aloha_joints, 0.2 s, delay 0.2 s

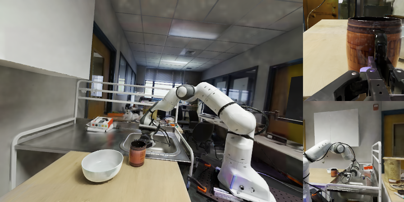R joints -10 53 4 -97 59 76 27, 486 195 52, -42 91 1, 91 42 0, 14. Camera 90 731 383, 54 -84 -5, -83 -54 9
[-0.181, 0.927, 0.072, -1.688, 1.038, 1.321, 0.473, 0.16]

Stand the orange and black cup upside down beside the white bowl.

[-0.181, 0.918, 0.068, -1.700, 1.040, 1.332, 0.468, 0.36]
